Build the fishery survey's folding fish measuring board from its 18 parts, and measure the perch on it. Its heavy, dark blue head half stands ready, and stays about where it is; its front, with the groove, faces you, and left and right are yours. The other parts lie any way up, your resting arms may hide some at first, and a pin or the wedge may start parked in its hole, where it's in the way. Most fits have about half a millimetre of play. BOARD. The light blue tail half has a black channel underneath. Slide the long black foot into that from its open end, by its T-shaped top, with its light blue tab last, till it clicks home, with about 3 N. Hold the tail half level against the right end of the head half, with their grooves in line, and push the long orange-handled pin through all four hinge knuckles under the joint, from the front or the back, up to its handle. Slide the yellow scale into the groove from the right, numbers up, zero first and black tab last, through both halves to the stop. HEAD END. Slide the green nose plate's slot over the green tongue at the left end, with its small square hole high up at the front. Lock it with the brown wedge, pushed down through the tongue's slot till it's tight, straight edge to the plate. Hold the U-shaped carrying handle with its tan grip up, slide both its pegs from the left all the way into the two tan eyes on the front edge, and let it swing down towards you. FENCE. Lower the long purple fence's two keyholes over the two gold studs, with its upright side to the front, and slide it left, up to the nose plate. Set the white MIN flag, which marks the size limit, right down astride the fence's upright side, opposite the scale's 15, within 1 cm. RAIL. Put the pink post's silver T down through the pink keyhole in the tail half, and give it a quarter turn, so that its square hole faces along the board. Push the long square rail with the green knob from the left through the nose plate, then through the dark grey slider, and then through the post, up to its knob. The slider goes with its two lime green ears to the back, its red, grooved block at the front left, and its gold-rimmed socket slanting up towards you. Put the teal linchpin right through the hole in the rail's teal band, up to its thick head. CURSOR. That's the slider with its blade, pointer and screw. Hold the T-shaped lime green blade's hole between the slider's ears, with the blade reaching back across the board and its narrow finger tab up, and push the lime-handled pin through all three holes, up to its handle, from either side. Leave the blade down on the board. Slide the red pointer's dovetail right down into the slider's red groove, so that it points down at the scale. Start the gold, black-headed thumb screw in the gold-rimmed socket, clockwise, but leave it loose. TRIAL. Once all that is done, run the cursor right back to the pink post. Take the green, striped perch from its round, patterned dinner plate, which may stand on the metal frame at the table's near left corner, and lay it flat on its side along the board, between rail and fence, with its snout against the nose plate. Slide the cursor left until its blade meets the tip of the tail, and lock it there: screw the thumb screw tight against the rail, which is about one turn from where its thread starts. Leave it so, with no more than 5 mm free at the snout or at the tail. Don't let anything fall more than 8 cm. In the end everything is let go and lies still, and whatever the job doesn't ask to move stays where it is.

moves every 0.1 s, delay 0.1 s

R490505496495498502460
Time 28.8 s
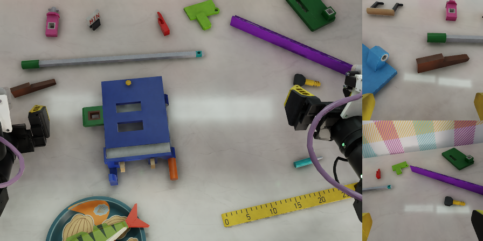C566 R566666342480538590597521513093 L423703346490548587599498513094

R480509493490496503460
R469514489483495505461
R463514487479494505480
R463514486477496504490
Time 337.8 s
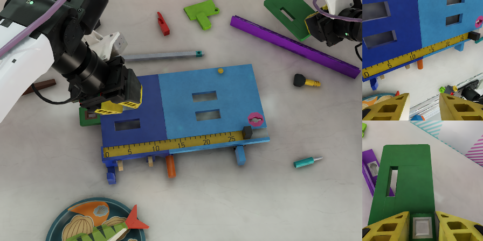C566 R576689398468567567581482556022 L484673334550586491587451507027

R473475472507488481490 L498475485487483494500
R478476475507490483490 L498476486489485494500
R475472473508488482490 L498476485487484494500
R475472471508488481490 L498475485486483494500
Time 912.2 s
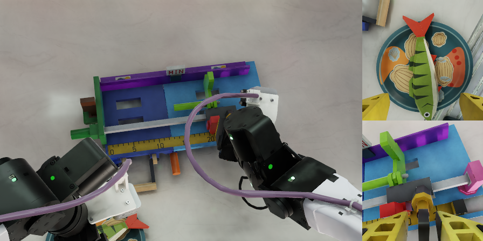C566 R532687334488568573598520497025 L469686285519598503544494410066

L481509492504496505500
L483507495504497504500
L485506496505498504500
L485507496505498504500
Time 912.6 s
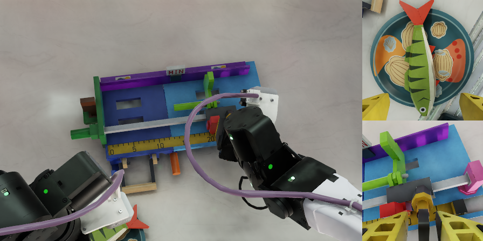C566 R532687334488568573598520497025 L467688282517598504547495412066

L484508495504498504500
L484508496504498504500
L485507497504498504500
L487505499504498504500
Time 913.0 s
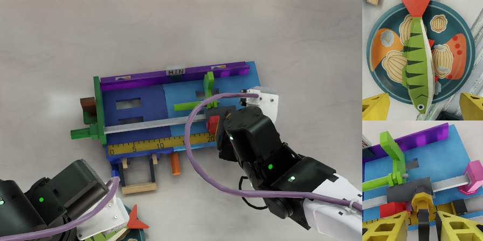C566 R532687334488568573598520497025 L465689280517599504548496412066

L489504500504499504500
L489504501504499504500
L489504501504499503500
L489504501504499503500
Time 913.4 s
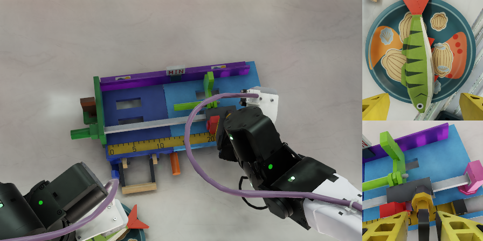C566 R532687334488568573598520497025 L465690280516599505548496412066

L491503501503499503500
L495501502502500502500
L497501501
L498501500
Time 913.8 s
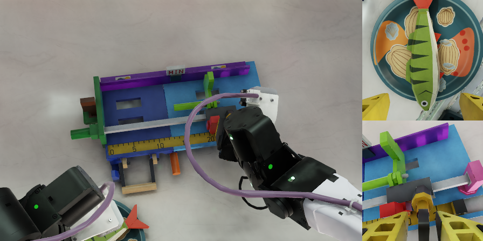C566 R532687334488568573598520497025 L462690280514599508549500413066

L499501499
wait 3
R502501500
R502501500500500500495
R501501500500500500495
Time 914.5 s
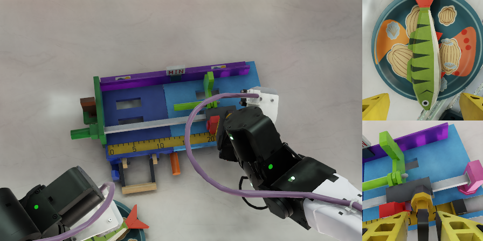C566 R532688334488568572598520497024 L462690280513599508549501413066

R499499500500500500495
R499498500500499500495
R499498500500499500495
R498498500500499500495
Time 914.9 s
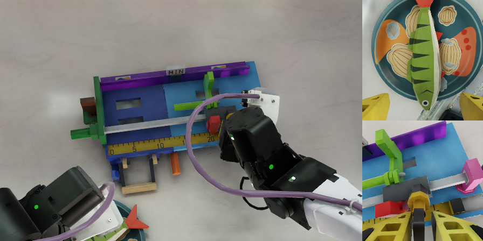C566 R532688334488568572598520497016 L462690280513599508549501413066

R499498500500500500495
R500498501501500500495
R500498501501500500495
R500498501501500500495
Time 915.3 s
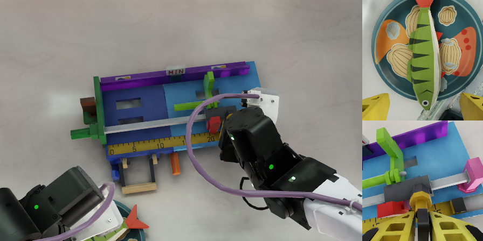C566 R532688333488568572598520497011 L462690280513599508549501413066

R500498501501500500495
R500498501501500500508
R500498501
R500498501
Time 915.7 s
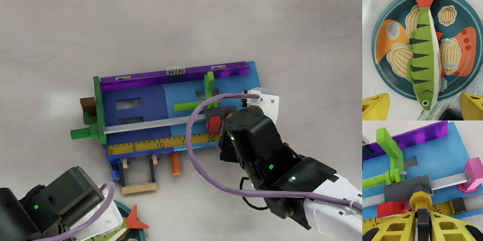C566 R532688333488568572598520497011 L462690280513599508549501413066

R500498501
R500498501
R500498501
R500498501
R500498501
R500498501
R500498501
R500498501
hold
R500498501
R502498501
R505498501
R507498502
R509498502
R509498501
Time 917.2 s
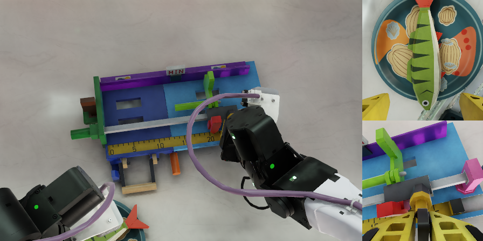C566 R533688334488568572598520498011 L462690280513599508549501413066

R509499500
R506499500
R503499500
hold
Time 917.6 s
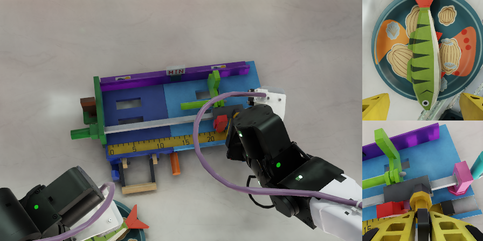C566 R536688334489568572598519497011 L462690280513599508549501413066

hold
hold
hold
hold
hold
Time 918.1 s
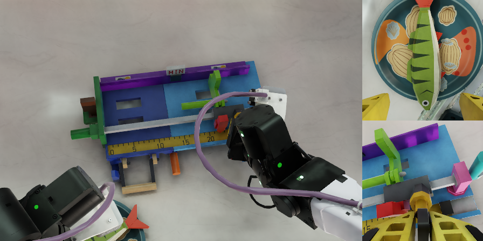C566 R536688334489568572598519497011 L462690280513599508549501413066

R498499500
R498499500
R498499500
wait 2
R501499501
R504499501
R507498501
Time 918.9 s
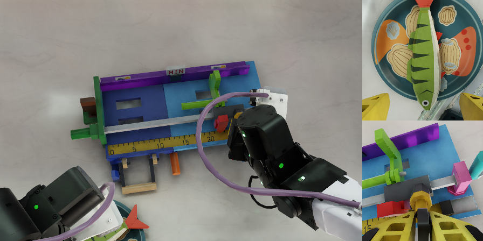C566 R536688334488568572598520497011 L462690280513599508549501413066

R510499502
R510499502
R509499502
R509499502
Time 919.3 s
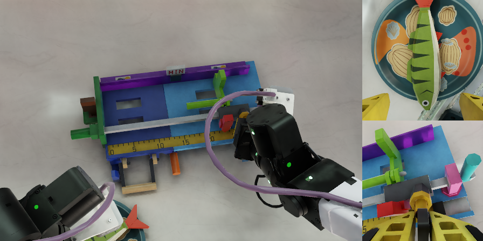C566 R539688334488568572598521497011 L462690280513599508549501413066

R509499502
R509499502
R509499502
R508498502
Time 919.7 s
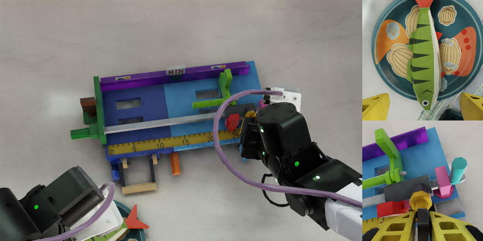C566 R542688335488568572598521497011 L462690280513599508549501413066

R509499502
R506499501
R503499501
hold
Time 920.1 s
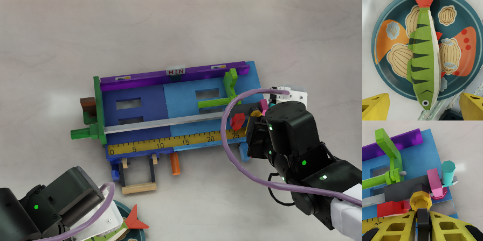C566 R544688335487568572598521497011 L462690280513599508549501413066

hold
R501499501
R501499501
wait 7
L502507500
L504514500499499501500
L504514500
L507514502
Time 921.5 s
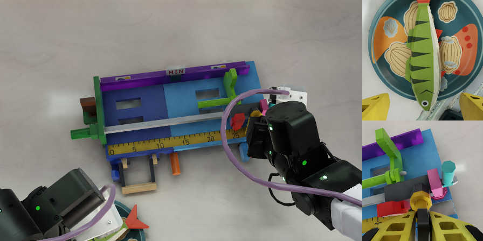C566 R544688335487568572598521498011 L462692280512599507548500413066

L508512504501498499500
L508513504
L508512503500497500500
L507509503500497499500
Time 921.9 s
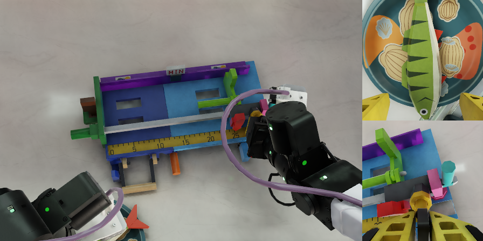C566 R544688335487568572598521498011 L462696280510599505548500412066

L507508504501497499500
L506509503501497499500
L506510503500497500500
L505509503500497500500
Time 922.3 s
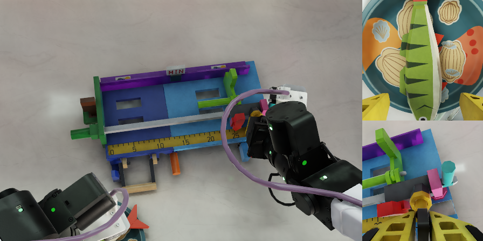C566 R544688335487568572598521498011 L463699280510599505548500412066

L504506503501497499500
L504504502501497499500
L503502502
L503501502
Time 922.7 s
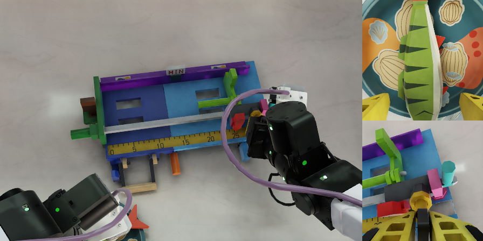C566 R544688335487568572598521498011 L464700280509599505549499413066

L503501502
L503501502
L502501502
L501501502
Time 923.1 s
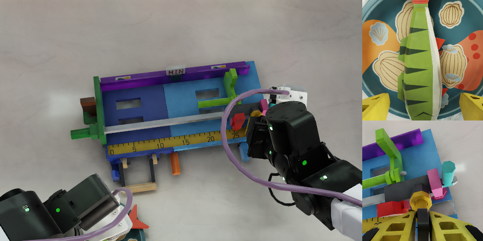C566 R544688335487568572598521498011 L464700280510599505550499413066

hold
hold
hold
hold
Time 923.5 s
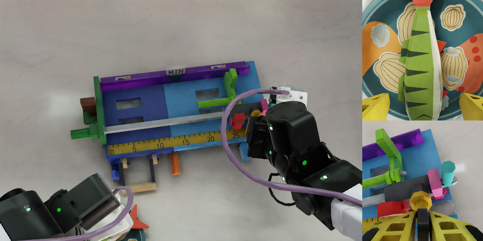C566 R544688335487568572598521498011 L465700281510599506551500414066

hold
L500506500
L501511500
L501510500
L502509502
L504507503
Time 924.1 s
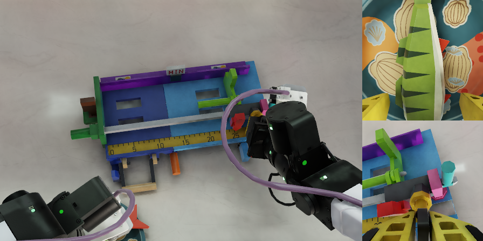C566 R544688335487568572598521498011 L464703280509599505551500414066

L503509502
L503506502
L503506502
L503506502
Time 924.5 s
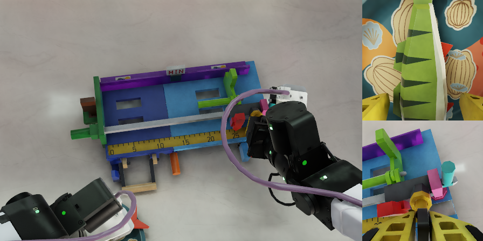C566 R544688335487568572598521498011 L465706281509599505551500414066

L503508502
L502506501
L502503502
L502500501
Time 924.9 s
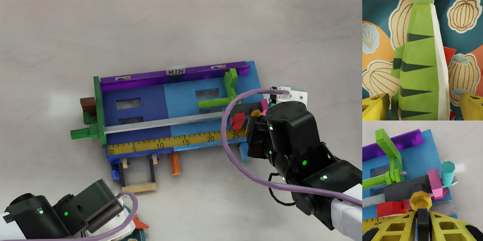C566 R544688335487568572598521498011 L465708281509599505551500414066

hold
hold
L501500500500501500495
L500500500500501500495
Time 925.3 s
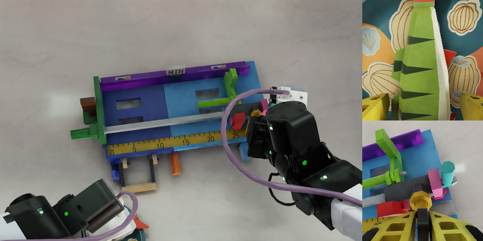C566 R544688335487568572598521497011 L465708281510599505551500414065

L500500500500500500492
L500500500500500500492
L500500500500501500492
L501500500500501499492
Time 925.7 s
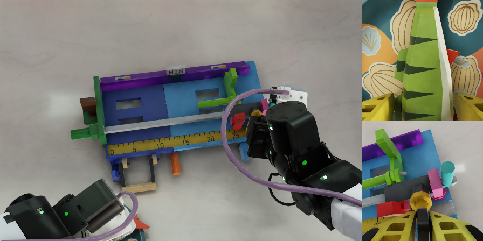C566 R544688335488568572598521497011 L465708281510599506551500414055

L501500499500500499492
L501500499500500499495
L501500500500500499495
L500500500500500500506
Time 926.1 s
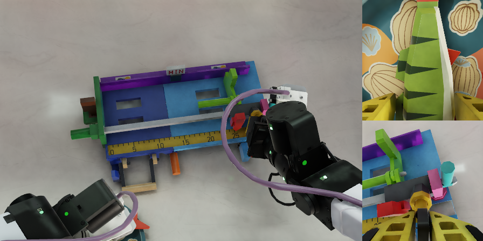C566 R544688335488568572598521497011 L465708281510599506551500414053

L500500500
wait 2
L500491500
L500483499
L500474502
L501464504
L504458509
L504457512500500498500
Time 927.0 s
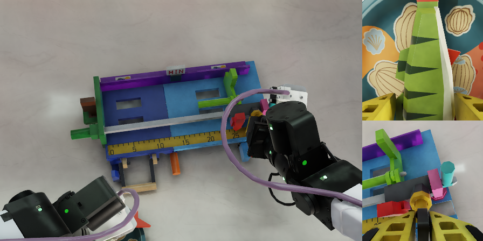C566 R544688335488568572598521497011 L466704282510599506551500414053

L501461512
L499464511
L497475505
L496484501497501502500
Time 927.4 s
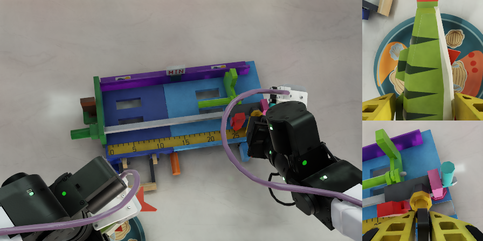C566 R544688335488568572598521497011 L469694286513599509551501414053

L494492498497501503500
L495492499497500502500
L497492501
L498491501
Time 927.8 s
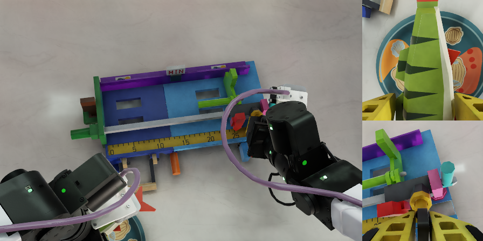C566 R544688335488568572598521497011 L468693286511599508551501414053

L499493501
L500495499
L500498498
L500500499
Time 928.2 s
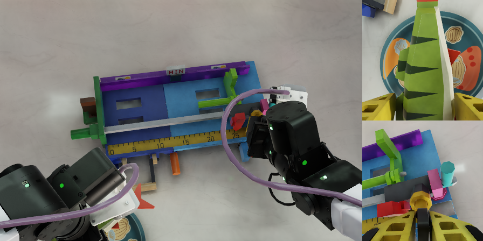C566 R544688335488568572598521497011 L467691286511599507551501414053

hold
hold
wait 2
L507495508500501500500
L512490515500502500500
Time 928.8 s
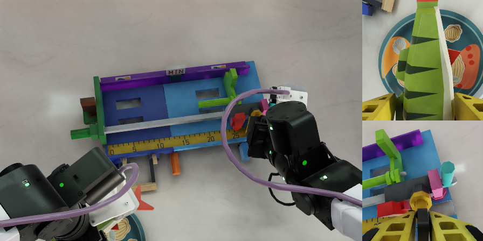C566 R544688335488568572598521497011 L467691286510599506551500414053

L519485525501504499500
L521483530501505499500
L518485526500505500500
L518488527499506500500
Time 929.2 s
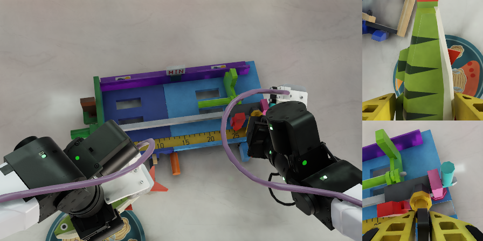C566 R544688335488568572598521497011 L474686295512599507549500413053

L517490527499507501500
L518490531499507501500
L511494520499505501500
L510495521499506500500
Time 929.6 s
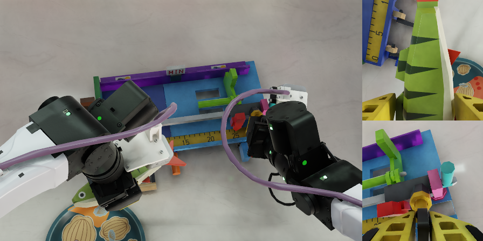C566 R544688335488568572598521497011 L481682306513599507544500410053

L510497524498506501500
L515496534498507500500
L511499524499505500500
L508501522499506501500
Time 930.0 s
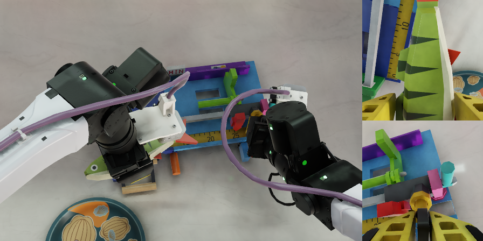C566 R544688335488568572598521497011 L485680317514599506540500409053

L508502523498507501500
L513502535499507500500
L511507540499507500500
L508510537498507500500
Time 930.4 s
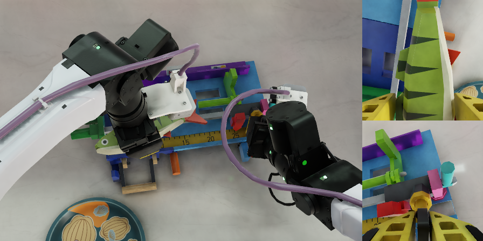C566 R544688335488568572598521497011 L489680328515599506536501407053

L506511531498508501500
L504512528498508501500
L502513524498507501500
L501513521498507500500
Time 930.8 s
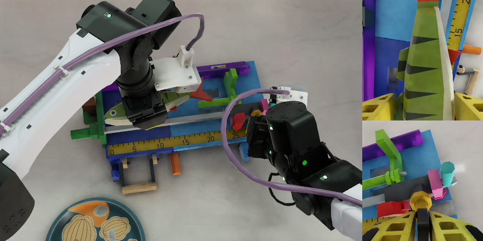C566 R544688335488568572598521497011 L491682341516599506530501405053

L499513516497506500500
L499513512497505501500
L500512508497504501500
L500512505497503501500
